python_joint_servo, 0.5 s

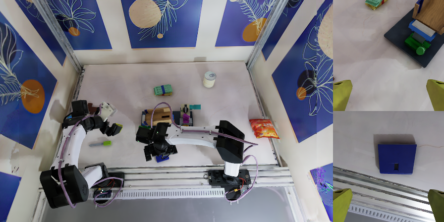R joints 73 105 79 -62 -2 58, 98 25 79, -2 6 -100, 26 -96 -7, 92. L joints 11 62 43 -43 39 51, 260 249 143, 47 -55 -69, -76 -65 0, 92. Camera -169 -15 949, 51 1 -86, -2 -100 -2
right.servo_j([1.274, 1.824, 1.386, -1.081, -0.030, 1.017])
right.gripper.move(0.092)
left.servo_j([0.198, 1.085, 0.750, -0.752, 0.684, 0.897])
left.gripper.move(0.092)

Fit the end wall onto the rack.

right.servo_j([1.278, 1.864, 1.342, -1.049, 0.006, 1.020])
right.gripper.move(0.093)
